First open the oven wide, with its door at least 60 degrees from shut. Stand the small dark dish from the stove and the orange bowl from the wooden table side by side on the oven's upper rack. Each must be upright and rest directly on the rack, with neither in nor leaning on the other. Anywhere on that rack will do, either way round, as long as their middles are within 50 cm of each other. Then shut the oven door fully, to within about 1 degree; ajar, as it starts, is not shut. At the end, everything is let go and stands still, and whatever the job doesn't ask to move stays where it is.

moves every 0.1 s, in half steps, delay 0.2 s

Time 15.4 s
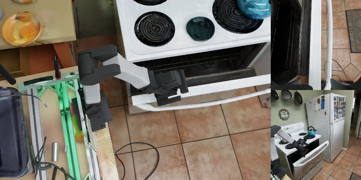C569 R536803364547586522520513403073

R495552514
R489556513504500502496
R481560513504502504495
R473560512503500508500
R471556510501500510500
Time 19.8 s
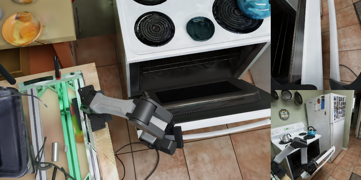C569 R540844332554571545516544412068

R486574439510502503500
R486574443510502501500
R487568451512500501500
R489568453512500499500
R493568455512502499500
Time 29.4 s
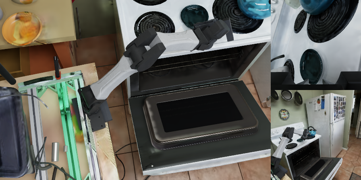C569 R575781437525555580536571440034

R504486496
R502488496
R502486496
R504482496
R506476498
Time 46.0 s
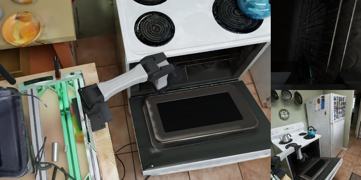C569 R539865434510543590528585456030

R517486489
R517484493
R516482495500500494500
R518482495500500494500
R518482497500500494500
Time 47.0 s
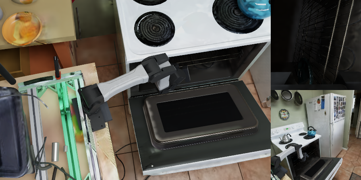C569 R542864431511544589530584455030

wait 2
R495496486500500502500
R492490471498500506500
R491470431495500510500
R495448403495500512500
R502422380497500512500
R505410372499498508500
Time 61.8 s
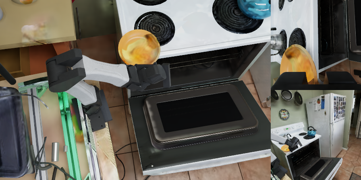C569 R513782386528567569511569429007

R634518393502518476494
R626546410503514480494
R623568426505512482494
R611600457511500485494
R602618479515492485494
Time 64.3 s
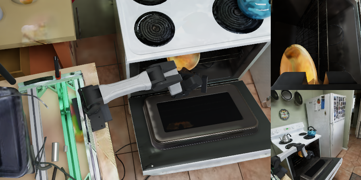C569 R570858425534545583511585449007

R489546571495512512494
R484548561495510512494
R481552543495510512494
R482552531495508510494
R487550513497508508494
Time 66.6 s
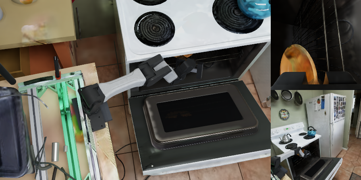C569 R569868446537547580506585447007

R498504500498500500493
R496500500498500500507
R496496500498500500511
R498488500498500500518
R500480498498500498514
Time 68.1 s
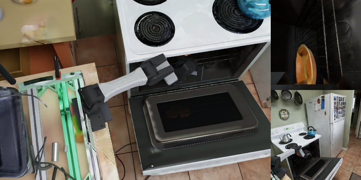C569 R569864441537546581506586449040

R508486474
R510486475498498500500
R509486481
R509486485
R509480493
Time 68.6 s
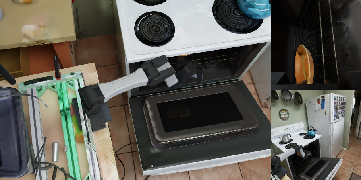C569 R569865438537547580505585448040

R508478497
R508478499
R508478499
R510476501
R512476501
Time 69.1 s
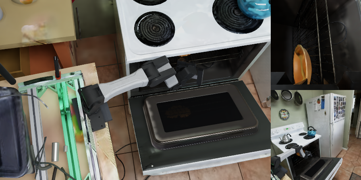C569 R568865436537548580504585447040

R510482503
R504492502
hold
R494508500
R494508500
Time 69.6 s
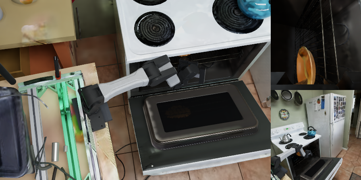C569 R570862437537546581507585448040

R494508498
R494508498
R496508498
R496506500
R496506500
R496506500
R498506498
R501498484498502496500
R504490470499502492500
R505484426495504490505
R519464393493504485505
R535442364493506480506
R544430353494504474500
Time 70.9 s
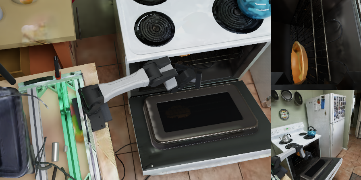C569 R564866429535552578502583444043

R536436350492502471505
R520450353490498473500
R500468352488496477506
R488480351487496479500
R478490348487496483506
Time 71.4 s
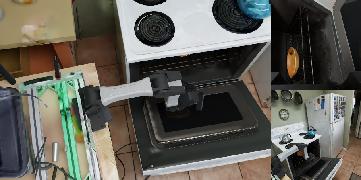C569 R566860396543555571502579438050

R474496348487496485500
R470498350489494487505
R468498351489494489500
R466498355489494489506
R464496355491494489500
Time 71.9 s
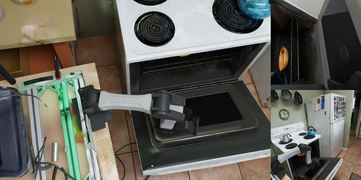C569 R560861363549558565503574433057

R464496357491492487505
R468494355491492485500
R476492358489492483505
R475494362489492485500
R473496372489492485505
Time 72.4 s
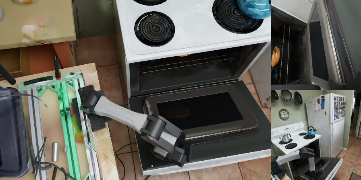C569 R553863332554559560504569428064

R470502378491494487500
R468512380489494487505
R468522382489496487500
R460540415495496492505
R456552447
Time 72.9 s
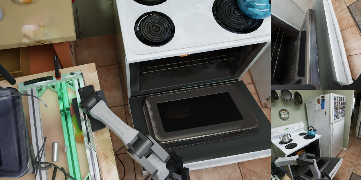C569 R552861299563558552511560420070

R463564487510494501500
R473568512516494501500
R482566533520494501500
R487562539520496499500
R490546535516498499500
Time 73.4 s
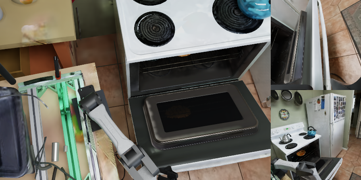C569 R548871286566556551513557419073

R492534530512498499500
R497516520508500501500
R501508510
R504504506
R504504506
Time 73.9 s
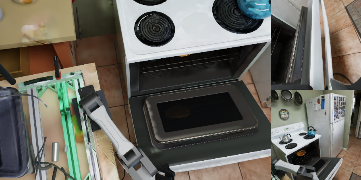C569 R546878290565553555514563423073

R504504506
R504504506
R502506506
R499506508
R497506508
R496506506
R498502504
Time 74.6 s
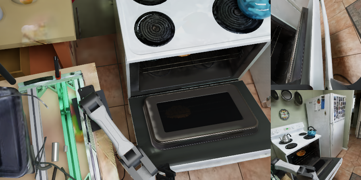C569 R547878290565552555515563424073

hold
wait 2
R506506498496498496500
R512514497491498491500
R509526511491498491500
R502538524494500494500
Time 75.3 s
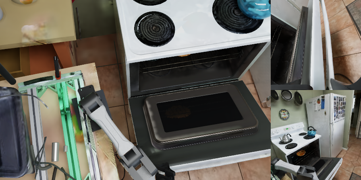C569 R547879291565552555514563424073

R491542539
R485546547502500502500
R487532539
R494518528
R499504518
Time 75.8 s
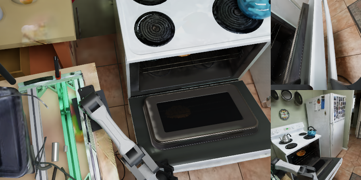C569 R546885297566551555516562423073

R501496510498502498500
R505476508
R503458514502502502500
R500442524506500504500
R500422532512498507500
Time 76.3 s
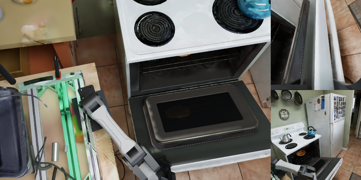C569 R544888301567552554516560422075

R499402544517496509500
R498390552519496511500
R495372568521494515500
R491360580523492518500
R492354588525492518500
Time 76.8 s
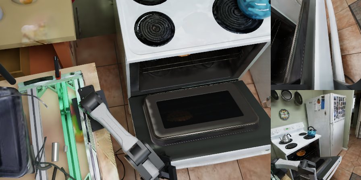C569 R543878306564556553516558420075

R494350592527492516500
R491356598529492516500
R493358600527490516500
R495358602527490514500
R497358604527490512500
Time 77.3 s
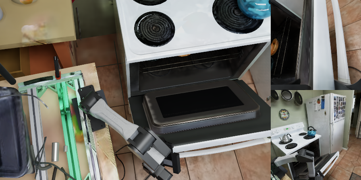C569 R539857320555559560514564424075

R501360608527490510500
R505362609526490506500
R506364613526490504500
R506362617530490502500
R508364621530490502500
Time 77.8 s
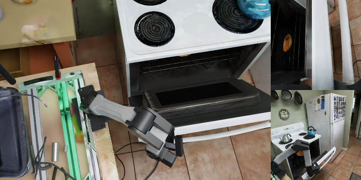C569 R536838337544561566512569429075

R510368621530492500500
R512380613530492498500
R511392603530494498500
R512404593528494498500
R506414591524494500500
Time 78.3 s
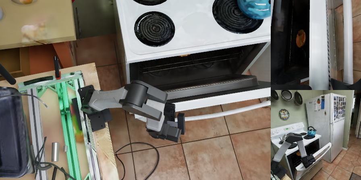C569 R533822358534558574513575435075

R504420592524492500500
R502422592522490500500
R502428592520490501495
R500436594516490501495
R501446574514492501500
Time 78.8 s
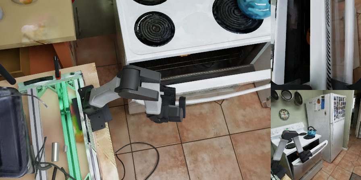C569 R531813375527554580512581442073

R504462564508494501484
R507482551504498500483
R510490535500500498492
R508500529498500500495
R509520513492506501488
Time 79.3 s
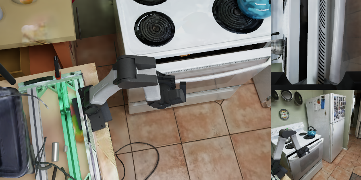C569 R528806391517547587514586451046

R510530503488508503495
R508526507490506503505
R507518511492504501495
R511510513492504499500
R513508513494504500500
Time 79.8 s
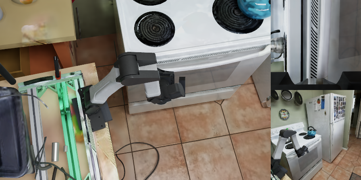C569 R526808395514548587512586451036

R511508515494502498500
R511508517494500498500
R511508515494500496500
R511508515494500494500
R511508515494498494500
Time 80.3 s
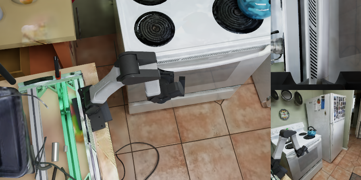C569 R526808396514549586508586450032

R511508515494498494500
R511508515495498492500
R511508515495498492500
R511508515495498492500
R511508515495498492500
R511508515495498492500
R511508515495498492500
R511508515495498492500
R511508515495498492500
R511508515495498492500
R498508506492498501500
R486508499491498511500
R485496481491498513509
R484484465491498513509
R496472448493498508513
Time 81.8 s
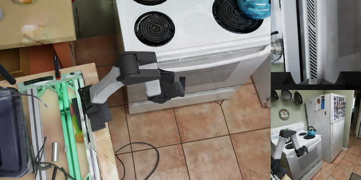C569 R526808396512550586505586450035

R512456439498498498508
R524450438501498488516
R520452441501496486510
R514460449501494488514
R513466455501494488506
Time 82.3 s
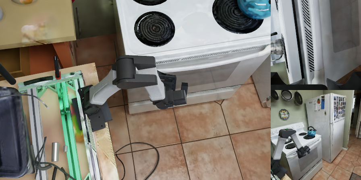C569 R527804387511552585501585448058

R513470463499494486509
R512474469499496486500
R512476477499496486505
R513478481499498486500
R515478487499498486500
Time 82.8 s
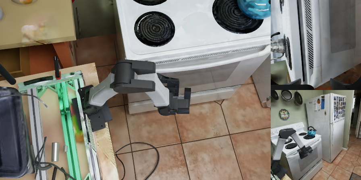C569 R529801380511551585505585448072

R513480489499498488500
R513480491499498490500
R515480491499500490500
R515480491499500490500
R513482493499500490500
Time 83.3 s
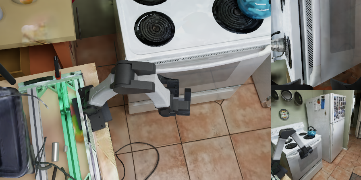C569 R529801379511551585507585448073

R513482493501500490500
R508488497500500494500
R504496498
hold
hold
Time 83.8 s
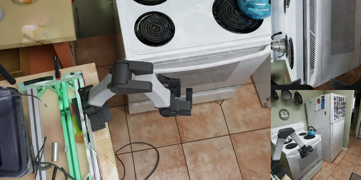C569 R531799378514551585511585448073

hold
hold
hold
hold
hold
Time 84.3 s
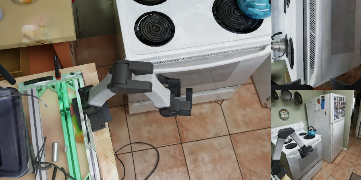C569 R531799378514551585511585448073

hold
hold
hold
hold
hold
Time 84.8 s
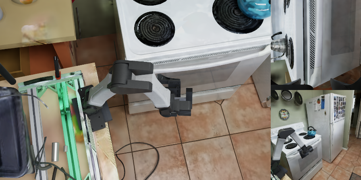C569 R531799378514551585511585448073

hold
hold
hold
hold
hold
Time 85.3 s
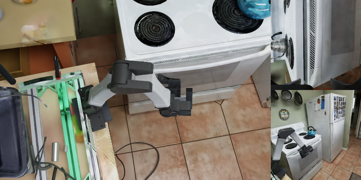C569 R531798378514551585511585448073

done
